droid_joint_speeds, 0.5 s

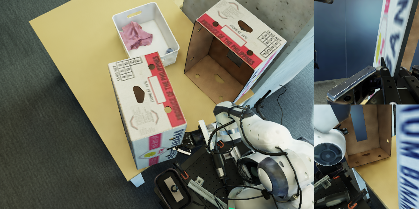R joints -21 0 5 -159 93 91 16, 407 161 296, 33 94 1, 94 -33 8, 6. Camera 241 366 1509, 28 -22 -93, -61 -79 1

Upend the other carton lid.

[0.00, 0.00, 0.00, 0.00, 0.00, 0.00, 0.00, 1.00]
